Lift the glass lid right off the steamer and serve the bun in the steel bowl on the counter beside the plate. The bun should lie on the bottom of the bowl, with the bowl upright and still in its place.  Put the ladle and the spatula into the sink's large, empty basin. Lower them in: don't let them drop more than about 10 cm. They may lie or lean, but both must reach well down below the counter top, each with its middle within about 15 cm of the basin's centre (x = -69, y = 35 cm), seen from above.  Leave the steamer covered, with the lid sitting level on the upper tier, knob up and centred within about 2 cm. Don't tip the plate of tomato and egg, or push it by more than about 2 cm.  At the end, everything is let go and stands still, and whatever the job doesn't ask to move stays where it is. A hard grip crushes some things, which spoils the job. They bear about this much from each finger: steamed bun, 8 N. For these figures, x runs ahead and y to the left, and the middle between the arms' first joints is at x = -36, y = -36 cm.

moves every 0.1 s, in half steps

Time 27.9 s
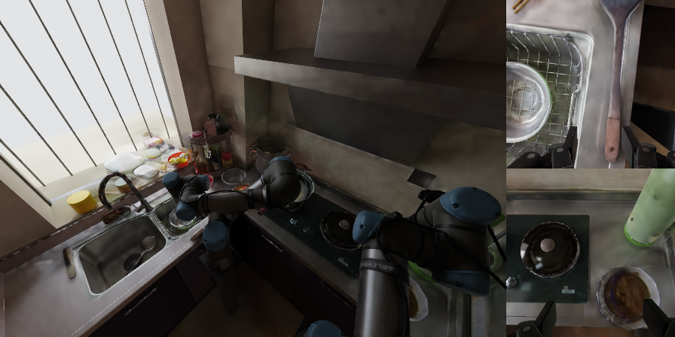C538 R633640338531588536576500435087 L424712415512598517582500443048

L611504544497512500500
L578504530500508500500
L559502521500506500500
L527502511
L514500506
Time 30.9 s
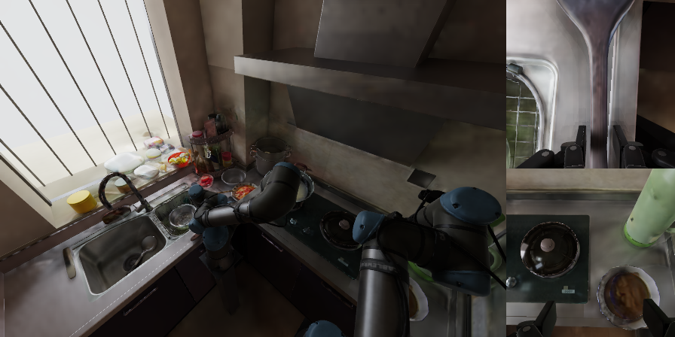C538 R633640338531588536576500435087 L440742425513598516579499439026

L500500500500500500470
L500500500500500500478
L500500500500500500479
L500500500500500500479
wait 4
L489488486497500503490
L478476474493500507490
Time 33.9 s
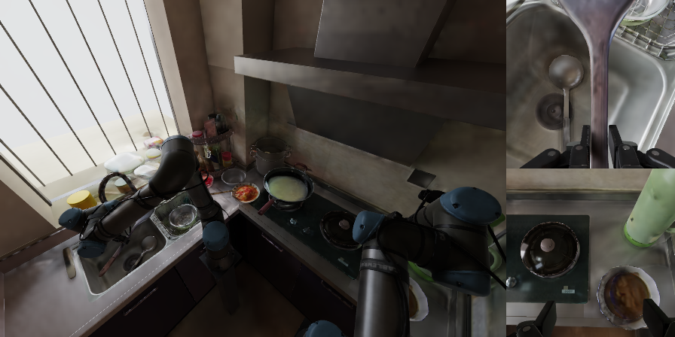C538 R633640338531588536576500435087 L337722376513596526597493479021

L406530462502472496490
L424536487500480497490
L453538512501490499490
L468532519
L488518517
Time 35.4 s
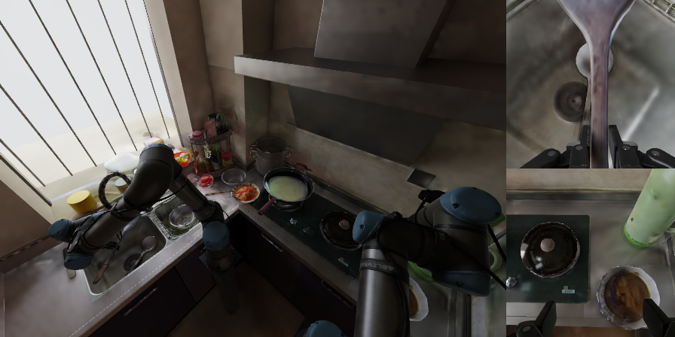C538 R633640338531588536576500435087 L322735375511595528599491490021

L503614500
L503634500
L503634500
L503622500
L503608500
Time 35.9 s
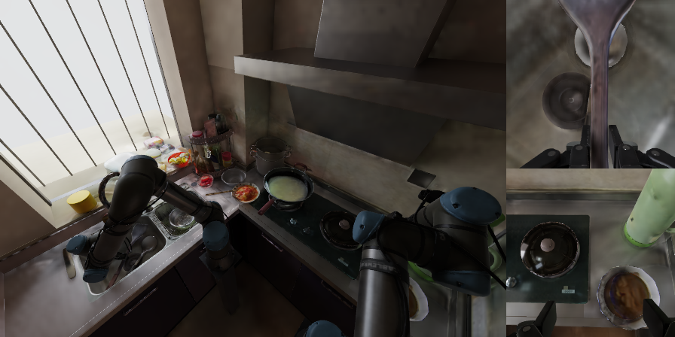C538 R633640338531588536576500435087 L323764375511595528599491490021

L503588500
L503574500
L503556500
L503548500
L501528499
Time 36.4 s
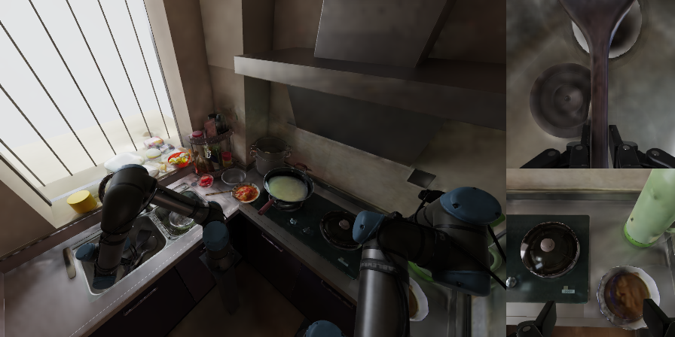C538 R633640338531588536576500435087 L323779375512595528599491490021

L500512500
hold
hold
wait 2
L503500500500500500538
L503500500500500500538
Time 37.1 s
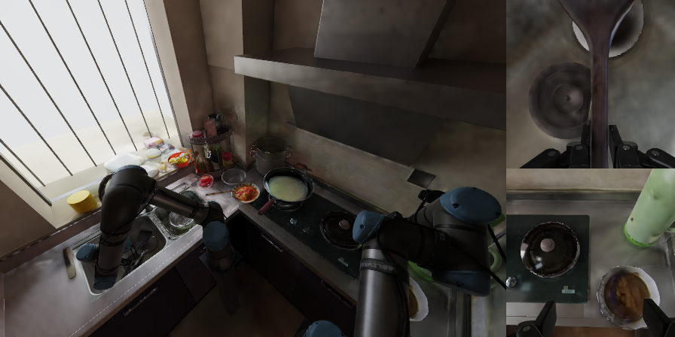C538 R633640338531588536576500435087 L323779375512595528599491490026

L501500499500500500538
L499500499500500500528
L499500499500500500516
hold
hold
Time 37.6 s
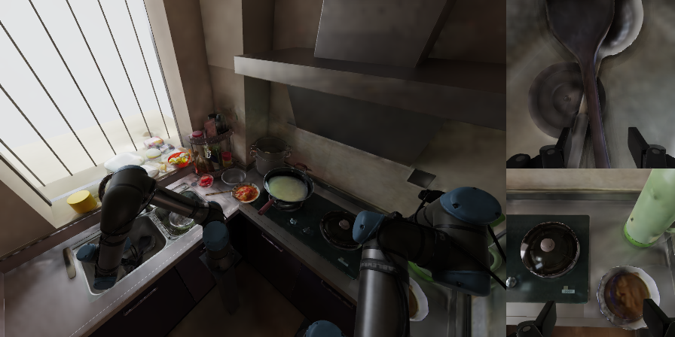C538 R633640338531588536576500435087 L323779375512595528599491490060

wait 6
L506476497
L511450495
L522404488
L526380484
L532360481
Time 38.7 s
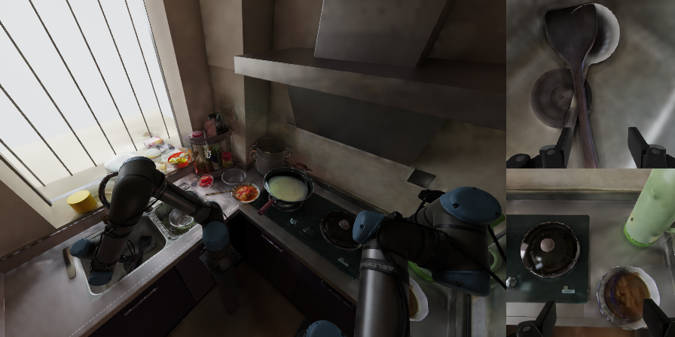C538 R633640338531588536576500435087 L327762373512595529599490490060

L533358482
L543356490497504503500
L551360498498506504500
L567372522496510507500
L578382536497514508500
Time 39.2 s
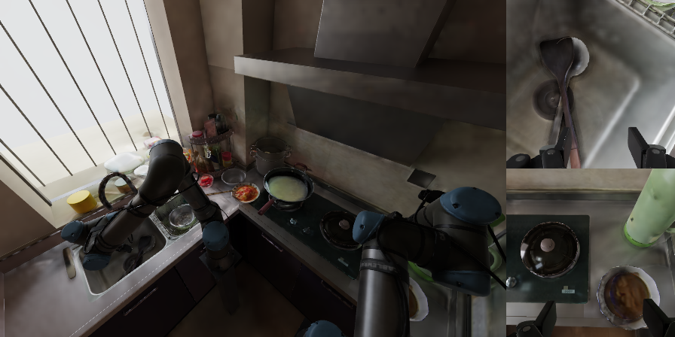C538 R633640338531588536576500435087 L339731373511596527599493486060

L592398556494518511500
L596408563494520511500
L600418573493520513500
L601422575494520511500
L604430578494518511500
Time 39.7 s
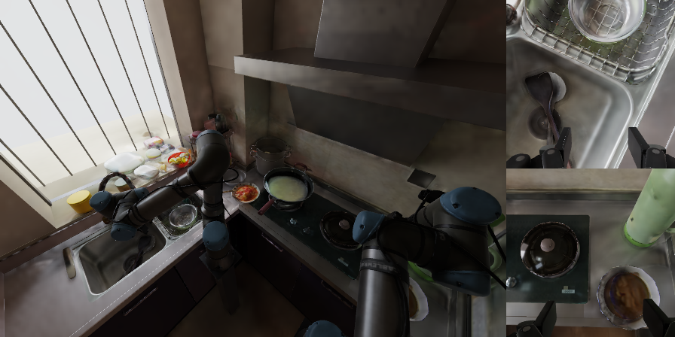C538 R633640338531588536576500435087 L361711388506598521596501471060

L605436582494518508500
L607444586496516507500
L608448588496514507500
L609454589496510507500
L609456592496510504500
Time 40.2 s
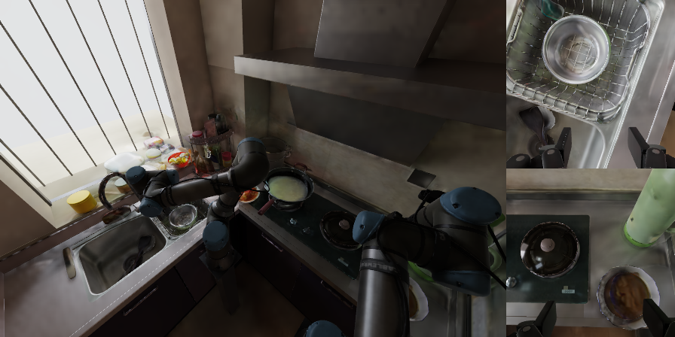C538 R633640338531588536576500435087 L386698408502599517592505461060

L609462595497510503500
L609464595497510503500
L609468595496508504500
L609470595497508503500
L608470596497506503500
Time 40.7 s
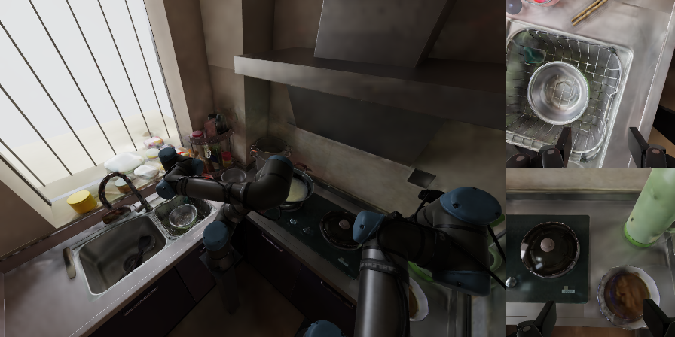C538 R633640338531588536576500435087 L411691430501599514589505454060

L608470596497506503500
L609472598496506501500
L608472596497508503500
L608472596497508503500
L608470596497508503500
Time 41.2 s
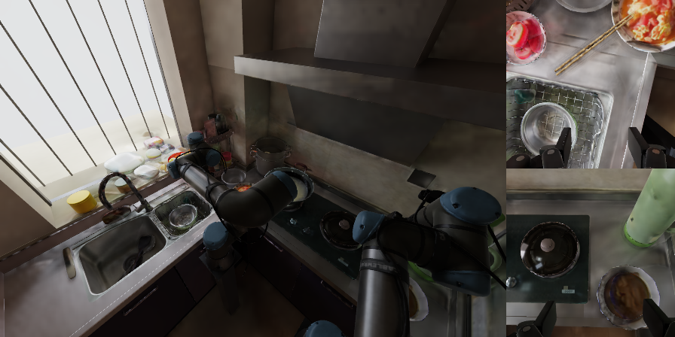C538 R633640338531588536576500435087 L436684453500599511586505449060

L609470598499506501500
L609472598499506501500
L609472598497506503500
L609472598497508503500
L608472596497508503500
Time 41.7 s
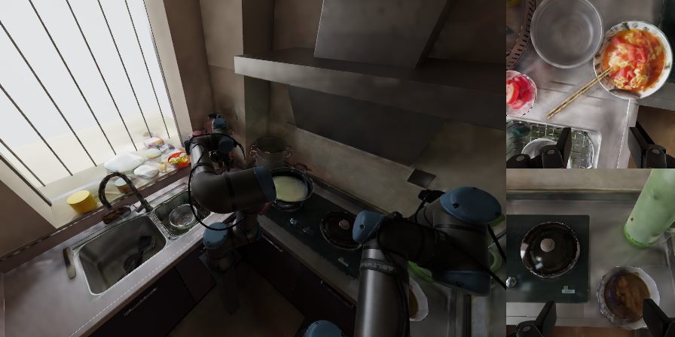C538 R633640338531588536576500435087 L461678475500600509583506445060

L609472595499508501500
L609472595496506501500
L611474596496506501500
L609478598496506501500
L608482599496506501500
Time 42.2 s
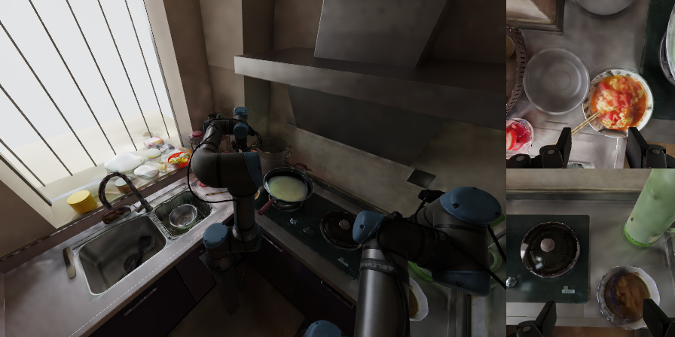C538 R633640338531588536576500435087 L486672498499600506580505440060

L606486600494506503500
L606490603493506501500
L605500605493504501500
L602506604490502501500
L601518606487502501500
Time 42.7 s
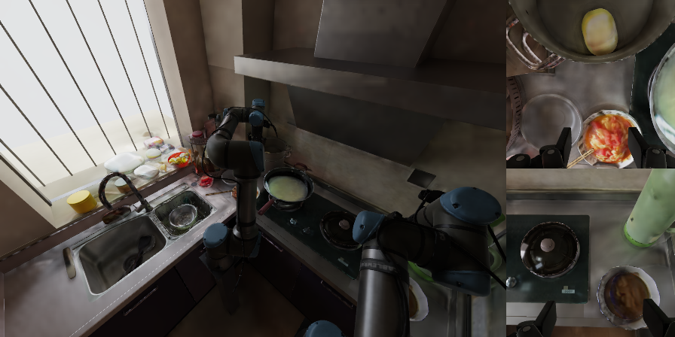C538 R633640338531588536576500435087 L510671522498600500578502437060

L596524607486502500500
L585528596486500500500
L573524582489500500500
L554518559492500500500
L539514543
